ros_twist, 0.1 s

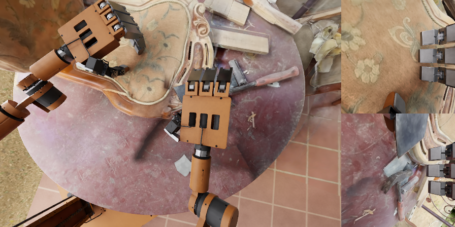R 592 138 80, 30 6 -95, -95 -4 -30, 77, tips -133 -44 138, -181 -132 130, -157 -160 128, -133 -187 115. L 454 402 86, 9 -1 -100, 67 74 6, 60, tips -130 59 130, -154 125 129, -129 152 129, -104 177 117. Camera 433 63 565, 11 18 -98, 87 -50 1

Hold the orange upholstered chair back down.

right_twist: {linear: {x: 0.002, y: -0.004, z: -0.009}, angular: {x: 0.00, y: -0.02, z: 0.03}}
right_gripper: {position: 0.078}
right_thumb: {thumb_x: 0.000, thumb_y: 0.000, thumb_z: 0.000}
right_index: {index_x: 0.000, index_y: 0.000, index_z: 0.000}
right_middle: {middle_x: 0.009, middle_y: 0.007, middle_z: 0.003}
right_ring: {ring_x: 0.000, ring_y: 0.000, ring_z: 0.000}
left_twist: {linear: {x: 0.000, y: 0.000, z: 0.000}, angular: {x: 0.00, y: 0.00, z: 0.00}}
left_gripper: {position: 0.060}
left_thumb: {thumb_x: 0.000, thumb_y: 0.000, thumb_z: 0.000}
left_index: {index_x: 0.000, index_y: 0.000, index_z: 0.000}
left_middle: {middle_x: 0.000, middle_y: 0.000, middle_z: 0.000}
left_ring: {ring_x: 0.000, ring_y: 0.000, ring_z: 0.000}
